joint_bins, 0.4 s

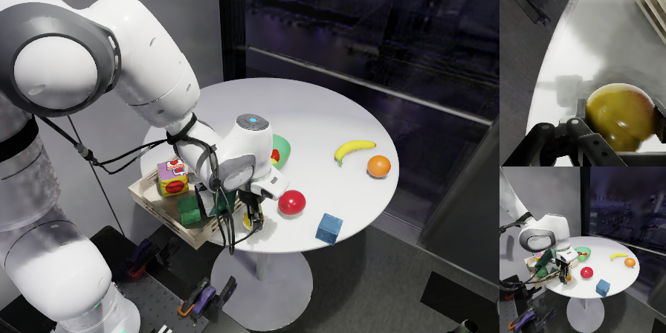R joints -4 5 -11 -152 2 158 28, 410 -114 27, 0 0 -100, 68 73 0, 57. Camera -33 -419 773, 58 41 -70, 58 -81 0

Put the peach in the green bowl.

128 126 128 127 127 127 129 51
